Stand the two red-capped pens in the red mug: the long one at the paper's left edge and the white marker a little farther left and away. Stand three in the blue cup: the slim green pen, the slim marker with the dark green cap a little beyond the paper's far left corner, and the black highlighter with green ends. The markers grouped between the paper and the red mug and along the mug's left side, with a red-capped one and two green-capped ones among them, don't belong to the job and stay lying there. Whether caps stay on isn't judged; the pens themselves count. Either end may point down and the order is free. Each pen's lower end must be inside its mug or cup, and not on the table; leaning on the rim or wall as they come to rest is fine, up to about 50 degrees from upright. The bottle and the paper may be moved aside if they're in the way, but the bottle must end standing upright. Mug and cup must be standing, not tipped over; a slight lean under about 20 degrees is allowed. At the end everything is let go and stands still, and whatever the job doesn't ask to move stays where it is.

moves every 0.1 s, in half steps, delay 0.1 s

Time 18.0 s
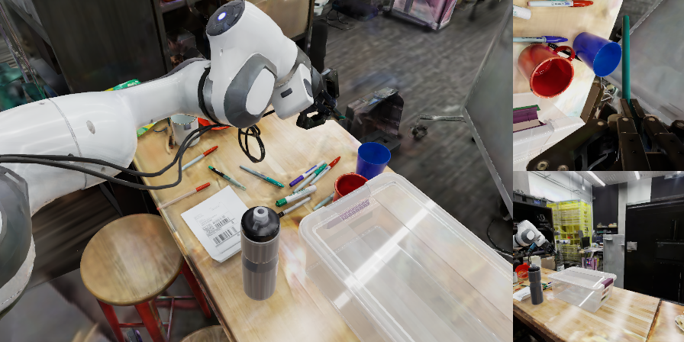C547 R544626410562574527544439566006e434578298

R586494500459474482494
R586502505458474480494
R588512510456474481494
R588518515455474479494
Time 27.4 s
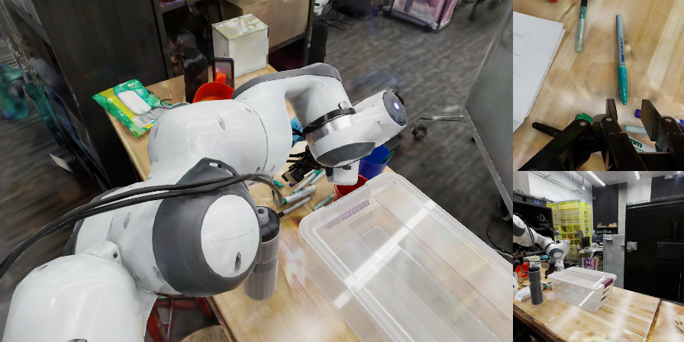C547 R520673412453583532558501581030e477580305

R498500505
hold
hold
hold
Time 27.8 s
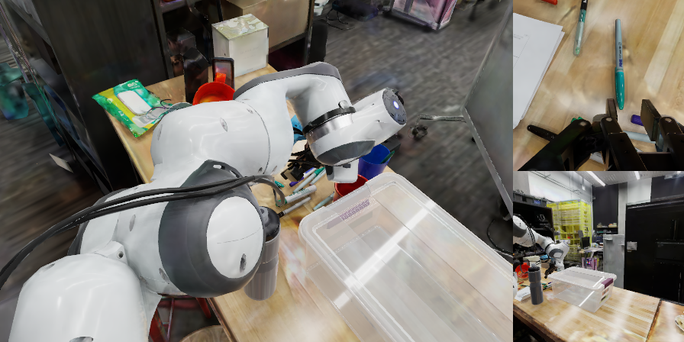C547 R519673414453582532556500583030e478581306

hold
R485512511
R471526522
R460544532
R458560537
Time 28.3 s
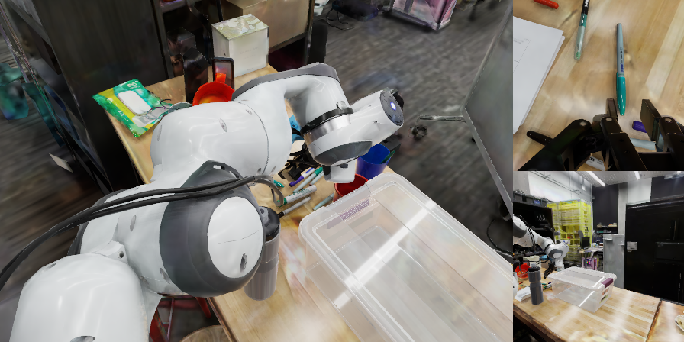C547 R517674415451581532555501583030e477582306

R467568535
R477570531498504495500
R488560523498504495500
R498548519499506494500
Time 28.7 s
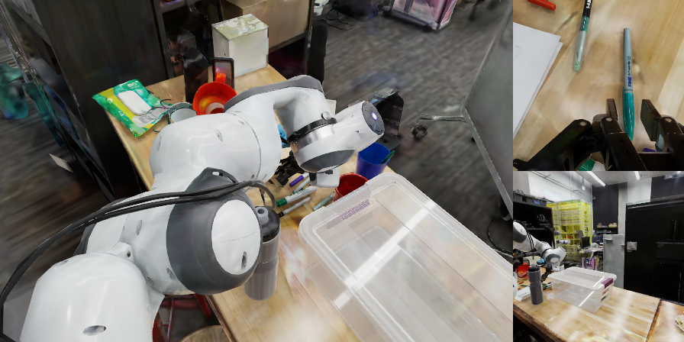C547 R511683418450581531554501584030e477587308

R503532516500506496500
R506520513500506496500
R507512510500506496500
R507508510501506497500
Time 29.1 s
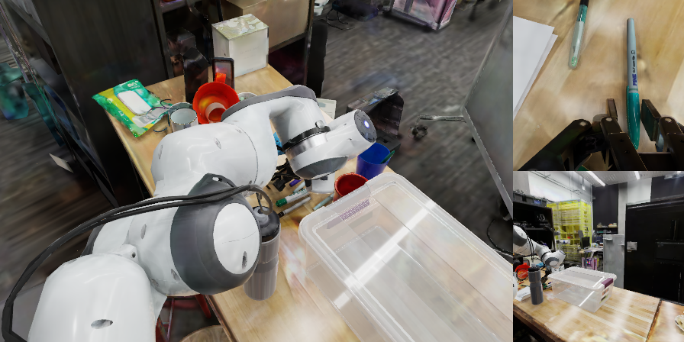C547 R510689419451581531554501584030e476591310

R507508510501506497500
R507508510501504497500
R507508510500504496500
R506510508500504496500
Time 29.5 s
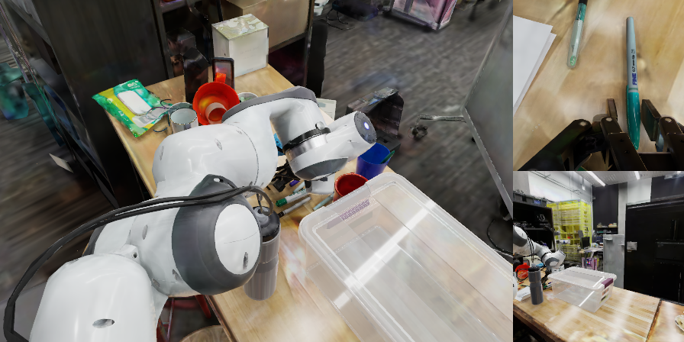C547 R510690419450581531555502584030e477592310

R506510508500504496500
R507510506500504496500
R507510506500504496470
R507510506500504496470
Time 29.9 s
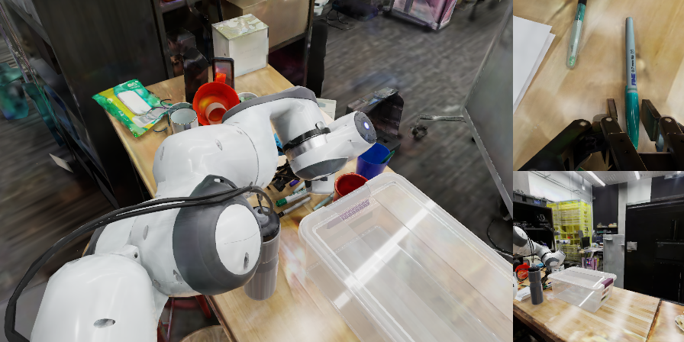C547 R510690420450581531555501584029e477592310

R507510506500504496472
R503510503498504496487
R503510503499504498488
R503510501499504498488
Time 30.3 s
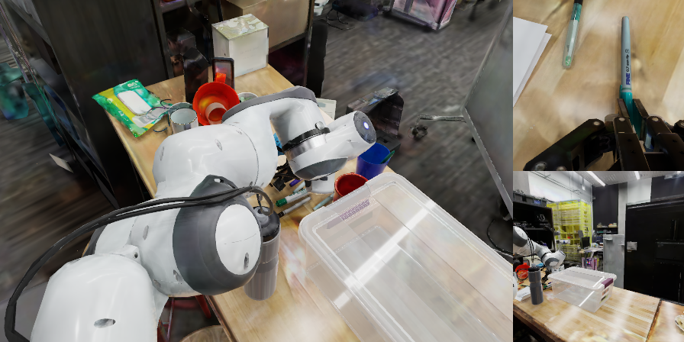C547 R510690420451581532555500583011e477592310

R502510499497502499488
R502510499
R501510497
R501510497
R501510497
R503488497
R505466496
R508440494
R511414491
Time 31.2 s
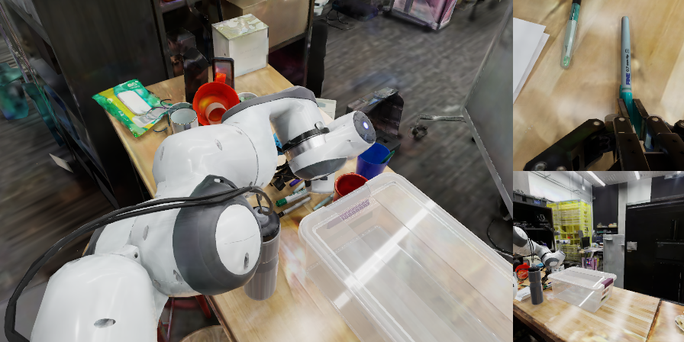C547 R511689421452581532555500583011e477592310

R510398489e483448486
R505394482e481442482
R497414479
R491440480
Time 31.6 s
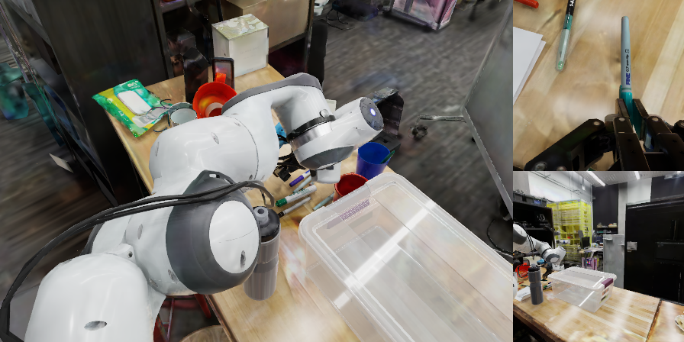C547 R514681422453582534556498583011e476589309

R487460477495500502490
R488470475495500502490
R491474476
R493478479
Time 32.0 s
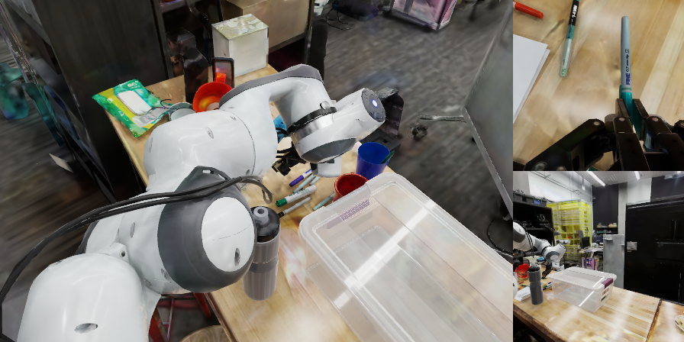C547 R513677422453582533556498583011e476587308

R496484486
R498492492
hold
R503506501
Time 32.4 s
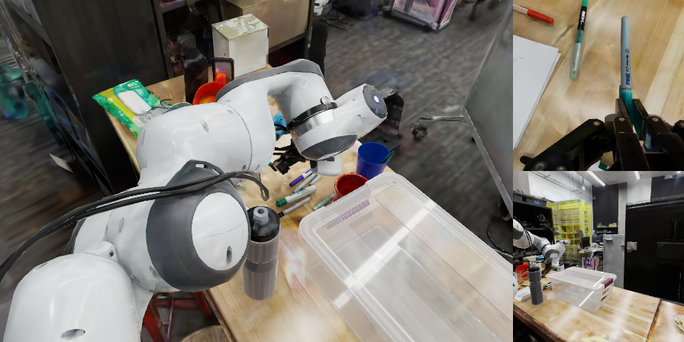C547 R512674419452582532556500583011e474584307

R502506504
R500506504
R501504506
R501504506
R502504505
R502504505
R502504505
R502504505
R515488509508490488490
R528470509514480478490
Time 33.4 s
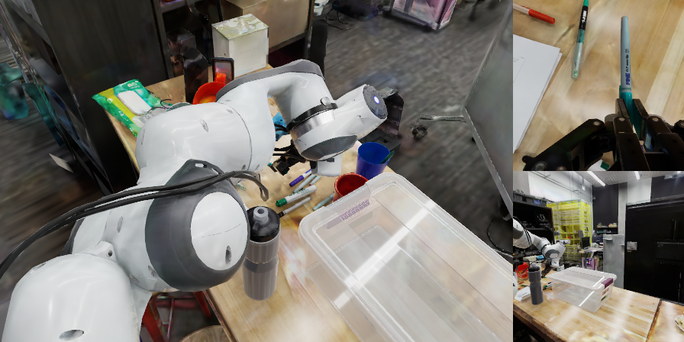C547 R512674419452582532556500583011e474583307

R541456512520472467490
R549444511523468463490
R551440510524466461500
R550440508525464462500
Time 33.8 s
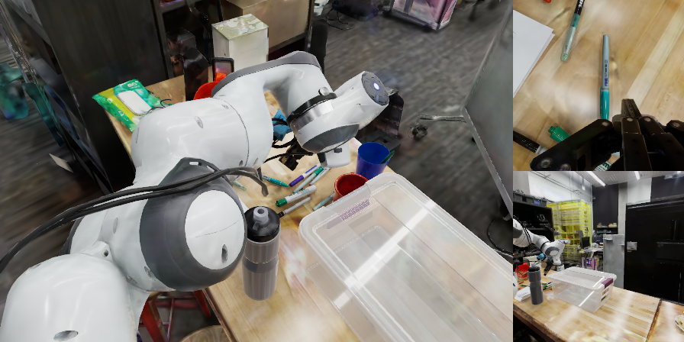C547 R517670420459585533546488588000e474583307

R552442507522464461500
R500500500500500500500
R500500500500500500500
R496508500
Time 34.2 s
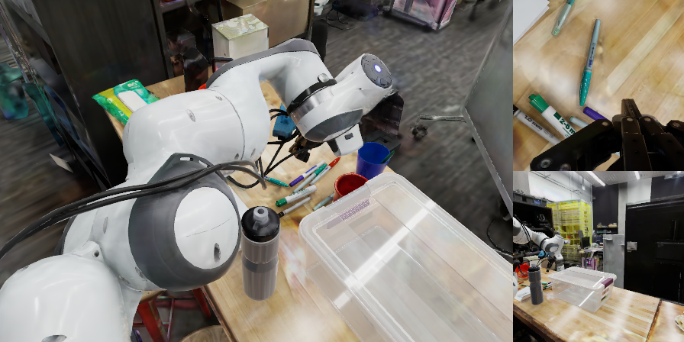C547 R522664422467588535530475592000e473580306

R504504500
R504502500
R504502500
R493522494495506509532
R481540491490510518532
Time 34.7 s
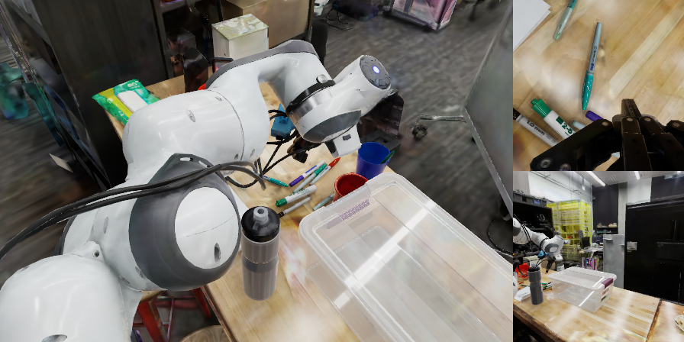C547 R521664422467588534531475592001e473581306

R473562488485516529530
R469576490481520535518
R472580497480522538506
R473580508480524538500
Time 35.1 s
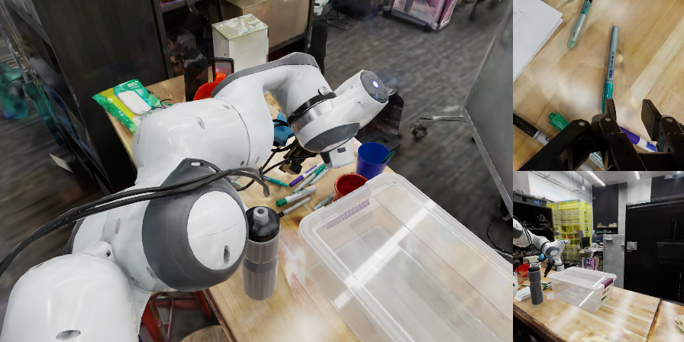C547 R518672419461587530536485592031e474583307

R475572518486518528500
R476564524493512519500
R475548527499506512500
R474532530502506508500
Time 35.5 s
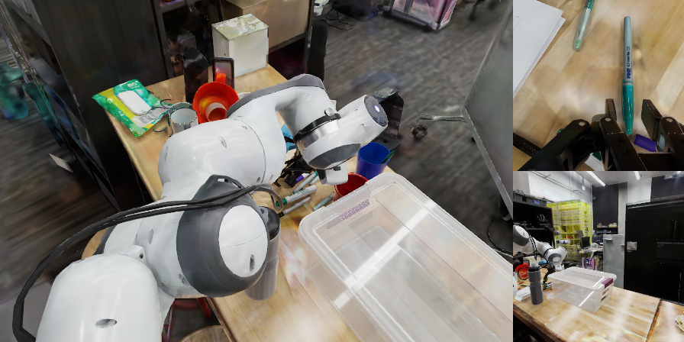C547 R515686418452584525545499589031e479592309

R481518526503506507500
R491510524504506505500
R497506523504506505500
R499504522504508505500
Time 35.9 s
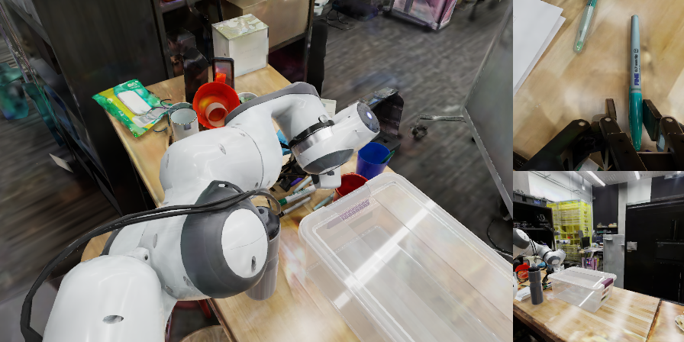C547 R512690418451584524544501590031e479595310

R501506522504508505500
R501508522504508505500
R501508522504508505500
R500510520504508505500
R500510520504508505500
R500510520504506505500
R500510520504506505468
R500510520504506505468
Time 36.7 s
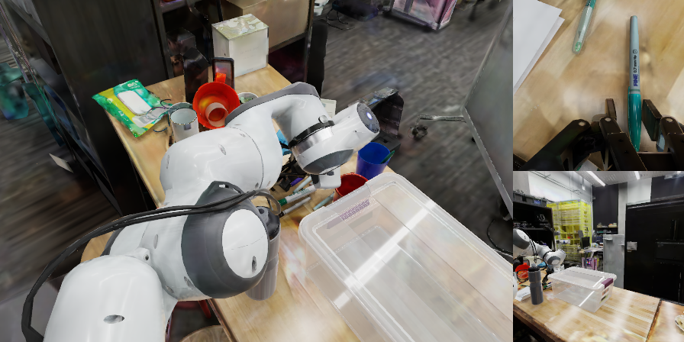C547 R512690419450583524544501590031e479596310

R502510514503506503470
R499512507501504502485
R499512503500502500488
R498512501500502500488
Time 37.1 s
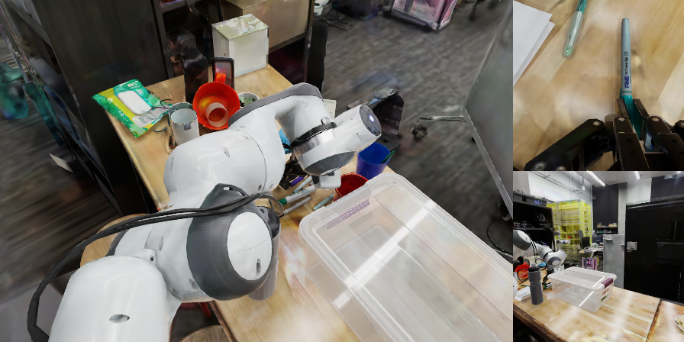C547 R512690421449582527547500588012e480597310

R498512501499502498488
R498512501
R498512501
R498512501
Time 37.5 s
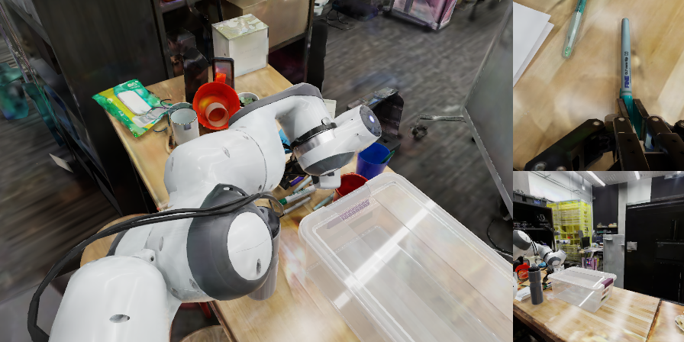C547 R512690421449582527547500588012e480597310

R498512501
R502490499
R504468498
R505442496
R508416494
R509400491
R507392486e483446488
R502410479e484452490
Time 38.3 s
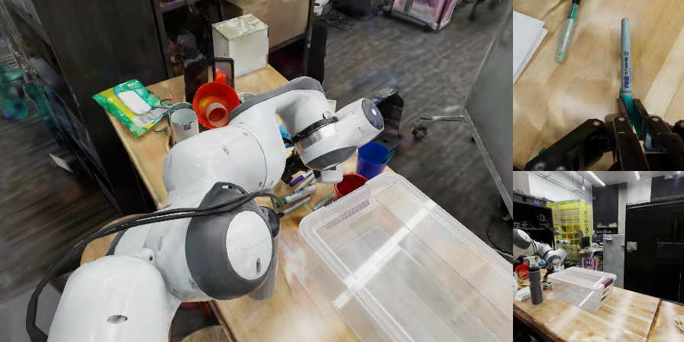C547 R514685423451582529548498588012e480596310

R496432477
R493452479
R491462480
R493464479
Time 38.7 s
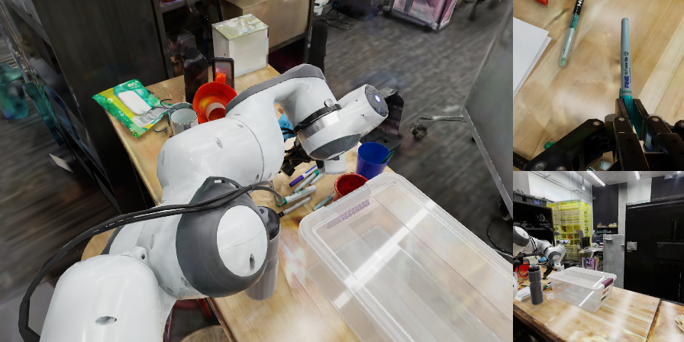C547 R514679423451583528548498588012e479593310

R494464478
R495466480
R497472484
R498486486
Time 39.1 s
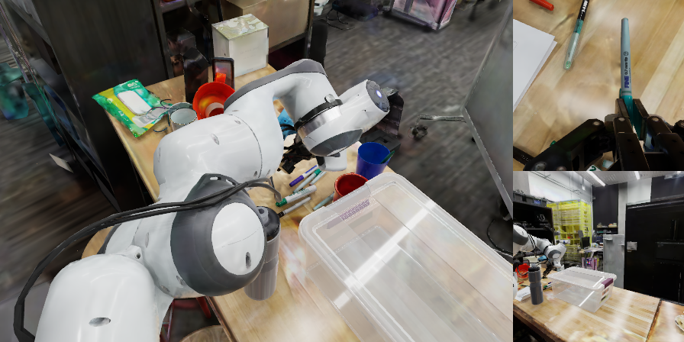C547 R514676422451583527547499588012e479592309

R499500489
R501508493
R501510497
R503508501
